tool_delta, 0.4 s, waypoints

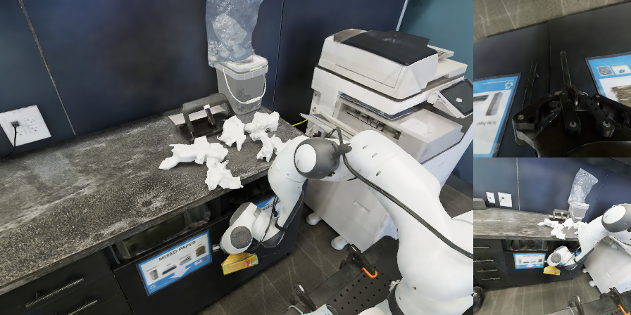R -44 1057 723, -18 86 48, -94 -1 -34, 14. Camera 737, 0 62 78, 100 -1 0

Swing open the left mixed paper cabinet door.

R570496459507504510487
